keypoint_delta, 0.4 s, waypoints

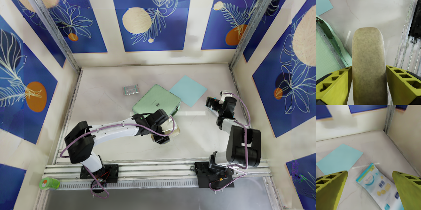R 348 872 539, 10 48 87, 98 9 -16, 93. L 20 871 327, 46 88 14, 33 -2 -94, 63. Camera 971, -2 86 50, 100 2 0

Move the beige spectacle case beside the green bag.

R501499500498501500498501501 L628523524486499567497496483
